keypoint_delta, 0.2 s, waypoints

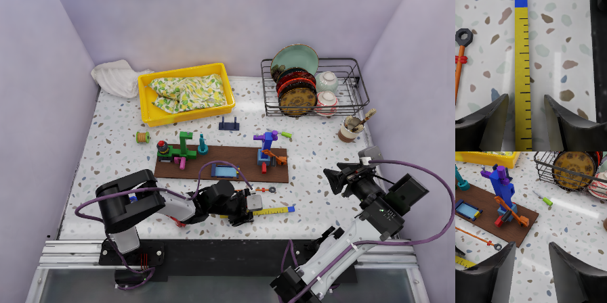R 301 718 350, -42 21 88, 90 1 43, 39. L 85 947 290, 86 50 7, 8 1 -100, 43. Camera 966, 0 87 49, 100 -1 0

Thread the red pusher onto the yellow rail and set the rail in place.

R500500500496500498504500502 L507497502499502511497502502
